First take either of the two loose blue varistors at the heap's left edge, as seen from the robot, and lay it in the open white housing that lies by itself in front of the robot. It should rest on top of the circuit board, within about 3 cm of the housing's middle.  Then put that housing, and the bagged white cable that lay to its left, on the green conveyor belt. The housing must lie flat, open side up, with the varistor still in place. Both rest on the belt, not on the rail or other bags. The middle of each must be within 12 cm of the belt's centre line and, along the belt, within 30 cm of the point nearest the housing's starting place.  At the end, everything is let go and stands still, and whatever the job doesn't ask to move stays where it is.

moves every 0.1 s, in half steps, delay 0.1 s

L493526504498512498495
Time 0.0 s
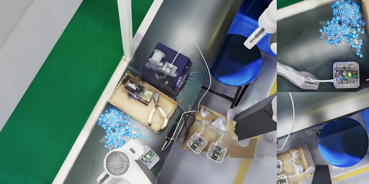C575 R633792388500600500572500569078e711706304 L491789257498600502572500569078e569706173

L488552509495524497495
L481570515497526497495
L479566515500526498500
L480560511500526500493
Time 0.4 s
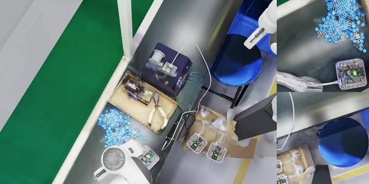C575 R633792388500600500572500569078e711706304 L488800259500600500582500557069e563703178

L482562510500526500500
L482564512500526500493
L482564512502526500500
L480562513502526502493
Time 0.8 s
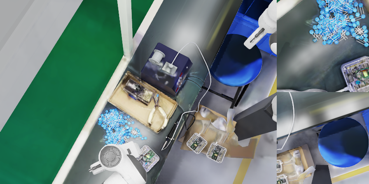C575 R633792388500600500572500569078e711706304 L485813261500600499592500539059e553700187

L480564511500526502500
L482564510500526500494
L480562513500526500500
L481562515502526500494
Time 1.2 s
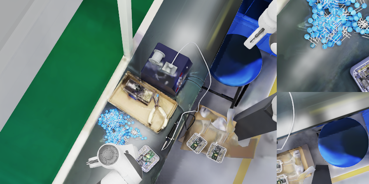C575 R633792388500600500572500569078e711706304 L481826263500600500598500520051e543700198

L481562515500526500494
L480564513500526500495
L480562513500526500500
L482564512502526500492
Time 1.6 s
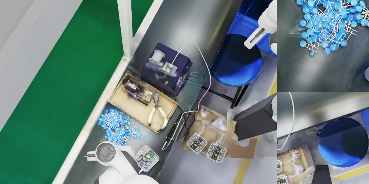C575 R633792388500600500572500569078e711706304 L478839266500600499600500500040e532703212

L482564512502526500500
L483558514502524500493
L484548512500520500500
L488536509500516500500
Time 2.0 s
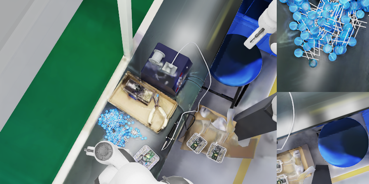C575 R633792388500600500572500569078e711706304 L475852268500600500598500481032e523708223

L493520504500508500500
L493518504500506500495
L493518504500508500495
L493522506500508500500
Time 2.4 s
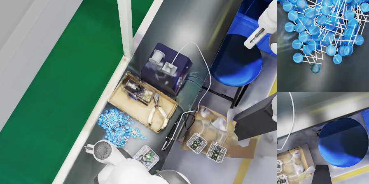C575 R633792388500600500572500569078e711706304 L473856269500600500597500474025e519711227

L493520504500508500500
L495514503502506500500
L495514503502506500500
L495516503500506500500
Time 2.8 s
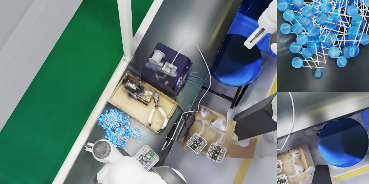C575 R633792388500600500572500569078e711706304 L472860269500600500595500469024e516714230

L495514503
L497508503
hold
hold
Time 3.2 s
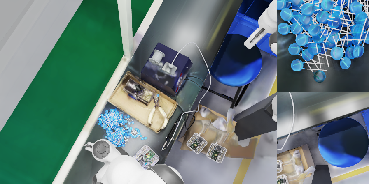C575 R633792388500600500572500569078e711706304 L472862270500600500594500467024e514715231

hold
L498506502
L499512506
L500514508
L500512508
L500512508
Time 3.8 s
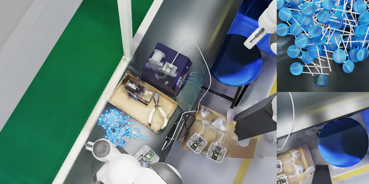C575 R633792388500600500572500569078e711706304 L472864271500600500594500467024e513717232

L499510506
L499514506
L499514504
L499512504
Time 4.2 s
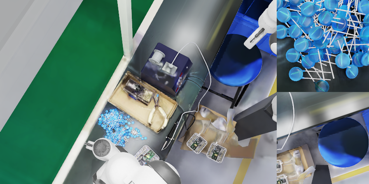C575 R633792388500600500572500569078e711706304 L472866272500600499594500467024e512718234

L499510504
L500508502
L500510502
L500510502
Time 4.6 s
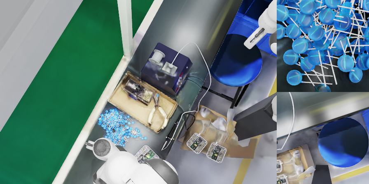C575 R633792388500600500572500569078e711706304 L472868272500600499594500467024e511720235

L498510502
L500510502
L500510502
L500508502
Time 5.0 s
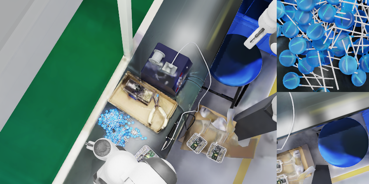C575 R633792388500600500572500569078e711706304 L472869272500600499594500467024e510721236

L500500500
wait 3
L501500506
L504500509
L505500511500500500492
L503502505500500500492
L498502502498500500488
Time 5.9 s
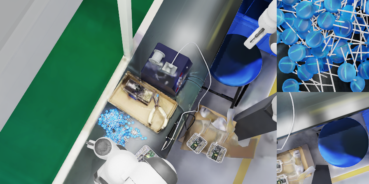C575 R633792388500600500572500569078e711706304 L472869273500600500594500467017e510721236

L498502500500500500495
hold
hold
hold
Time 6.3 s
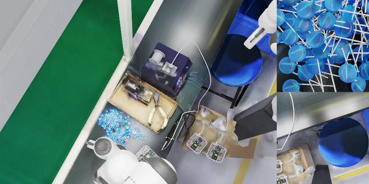C575 R633792388500600500572500569078e711706304 L472869273500600500594500467012e511720236

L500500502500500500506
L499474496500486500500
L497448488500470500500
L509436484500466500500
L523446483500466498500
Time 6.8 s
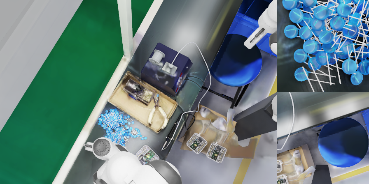C575 R633792388500600500572500569078e711706304 L472863272500600500598500481006e514717234

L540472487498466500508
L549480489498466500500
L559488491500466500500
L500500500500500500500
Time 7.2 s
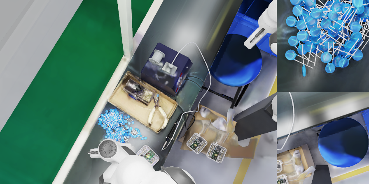C575 R633792388500600500572500569078e711706304 L480857270500600499600500507007e521711230

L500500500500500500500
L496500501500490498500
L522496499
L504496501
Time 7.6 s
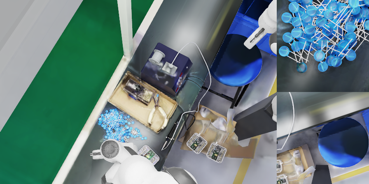C575 R633792388500600500572500569078e711706304 L482857270501600499600499509007e522711229

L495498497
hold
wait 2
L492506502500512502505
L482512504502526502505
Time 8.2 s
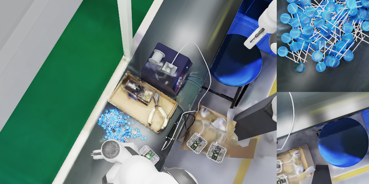C575 R633792388500600500572500569078e711706304 L481857270500600500600500506008e522711229

L476520503502530502508
L476520501500530500505
L480516504500528500507
L485512507500522500505
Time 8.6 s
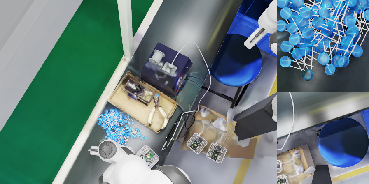C575 R633792388500600500572500569078e711706304 L477860270500600500599500486015e518713231

L486512503500518500500
L492506502500510500500
L492506502502510500506
L490508502502514500506
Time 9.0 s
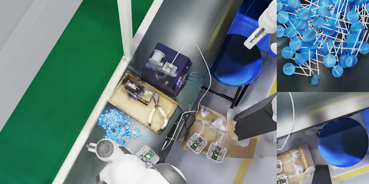C575 R633792388500600500572500569078e711706304 L475862271500600500597500474018e515715232

L488512503500516500500
L490512502500514500500
L495506503500508500500
hold
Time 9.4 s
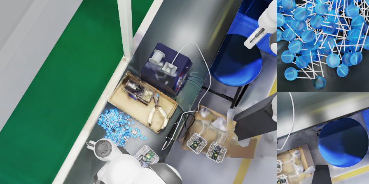C575 R633792388500600500572500569078e711706304 L473864271500600500594500465022e513716232

hold
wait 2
L503504503
L503508505
L502512508
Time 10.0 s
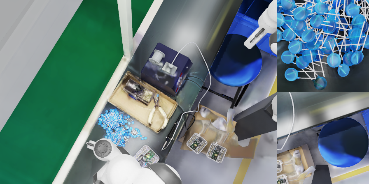C575 R633792388500600500572500569078e711706304 L473864271500600500593500464022e512717232

L502514508
L501514506
L501514504
L500510502
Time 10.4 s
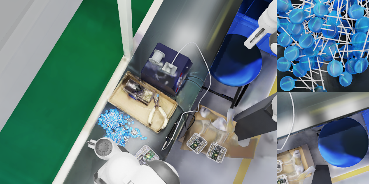C575 R633792388500600500572500569078e711706304 L474867273501600500593500464022e511719234

L500508502
L500508502
L500510500
L498510500
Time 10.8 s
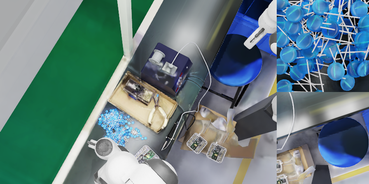C575 R633792388500600500572500569078e711706304 L474869273500600500593500464022e510720235

L498508500
L498508502
L500500500
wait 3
L501500506
L504500509
L504500509500500500493
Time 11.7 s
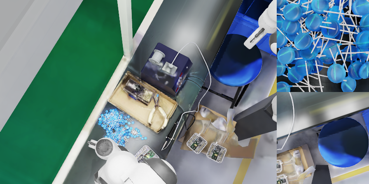C575 R633792388500600500572500569078e711706304 L474869273500600500593500464022e510721236

L503502503500500500493
L500502500500500500489
L498500500
L498500500
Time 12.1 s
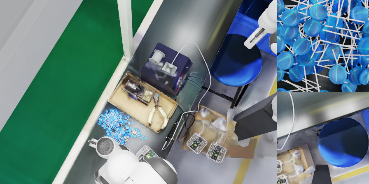C575 R633792388500600500572500569078e711706304 L475869274500600500593500464012e510721236

hold
L498500500500500500506
hold
L501498496
L504496489
L509496475
L513496466
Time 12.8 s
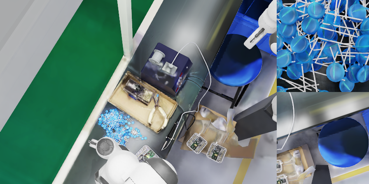C575 R633792388500600500572500569078e711706304 L475869273501600500593499464012e510720236

L509496477
L509496484
L507498486
L508498480
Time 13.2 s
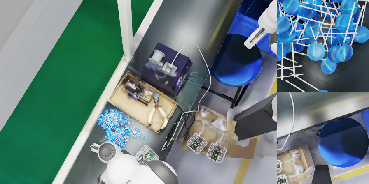C575 R633792388500600500572500569078e711706304 L477869268501600500593499464012e510719234

L506498482
L505496487
L506498488
L505498487
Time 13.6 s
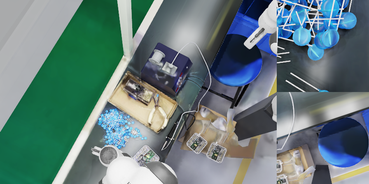C575 R633792388500600500572500569078e711706304 L478869265501600500593499464012e510718233

L505500487
L505498493500500502518
L502498498500500502518
L500498500500500500512
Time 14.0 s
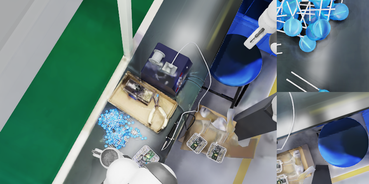C575 R633792388500600500572500569078e711706304 L479869263500600500593500464024e510718232

hold
hold
hold
hold
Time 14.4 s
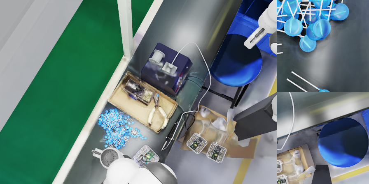C575 R633792388500600500572500569078e711706304 L479869263500600500593500464029e510718233

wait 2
L500500500500484500500
L500500502500466500500
L503500505500462500500
L504500507500464500500
L503500505498462500500
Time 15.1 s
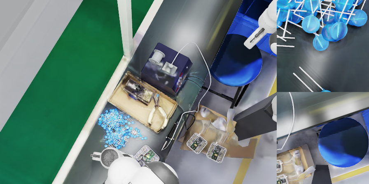C575 R633792388500600500572500569078e711706304 L479869263500600500599500486029e511718233

L501500504498462500500
L501500506500462500500
L499500504500462500500
L500502502500462500500
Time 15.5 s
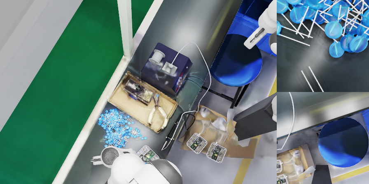C575 R633792388500600500572500569078e711706304 L480869264500600500599500515029e513718235

L501502506500462500500
L501502506500462500500
L499502504500462500500
L501504504498462500500
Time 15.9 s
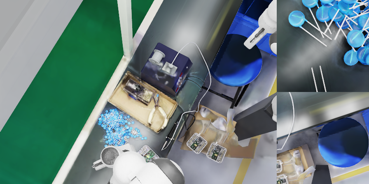C575 R633792388500600500572500569078e711706304 L480869265501600500590499543029e514718236

L501504504498462500500
L501504504500480502487
L498504500500496502487
L497504497500500500490
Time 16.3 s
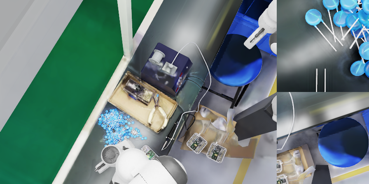C575 R633792388500600500572500569078e711706304 L480869265500600500580500560016e516719238

L500504498500500500495
hold
hold
hold
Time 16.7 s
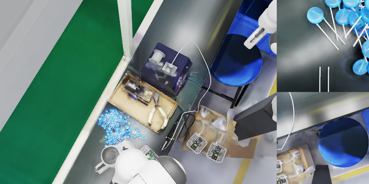C575 R633792388500600500572500569078e711706304 L480869265500600500580500560012e517718237

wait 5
L513460493500494500500
L528418486500490500500
L555418488500492498500
L569454495500492498500
L566496500496492501500
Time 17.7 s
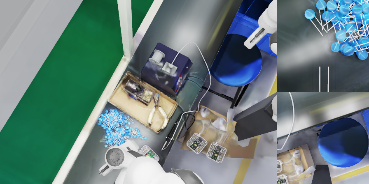C575 R633792388500600500572500569078e711706304 L487857264501600501577499564011e528709229

L565496506498494502500
L569492505500494500500
L566492502500494500500
L539496500
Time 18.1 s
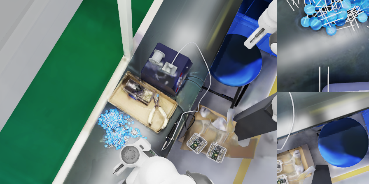C575 R633792388500600500572500569078e711706304 L501856265500600500574500567011e534707228

L535500502500496502500
L534502498
L546504502500496500500
L529500502
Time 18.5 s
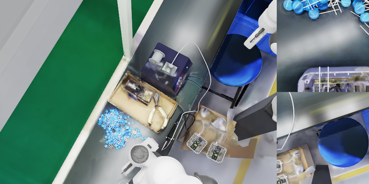C575 R633792388500600500572500569078e711706304 L509857265500600499572501569011e537707228

L516504498
L516506498502498500500
L520510500
L516508498500498500500
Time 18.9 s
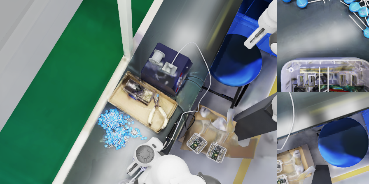C575 R633792388500600500572500569078e711706304 L514858265500600500571500570011e538707229

L514506499e510504510
L515504501
L515506501500498500500
L510506500
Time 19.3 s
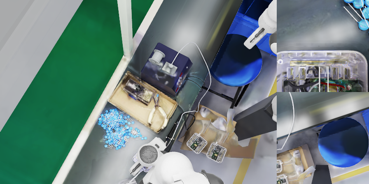C575 R633792388500600500572500569078e711706304 L517859265500600500570500571011e539708231

L504502499
hold
hold
hold
